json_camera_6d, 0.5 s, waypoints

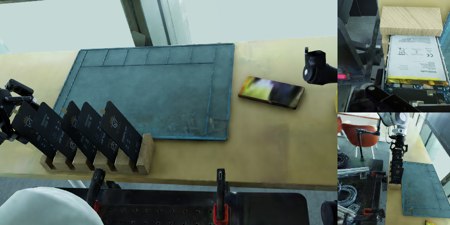R -306 34 851, 74 54 41, 17 -73 66, 88. Camera 714, -19 -63 -75
{"arm": {"position": [-0.306, 0.034, 0.851], "rotation": [-0.654, 0.423, 0.627, 0.166, -0.729, 0.664], "gripper": 0.088}}

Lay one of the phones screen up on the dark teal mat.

{"arm": {"position": [-0.339, 0.013, 0.869], "rotation": [-0.649, 0.248, 0.719, 0.397, -0.696, 0.598], "gripper": 0.088}}
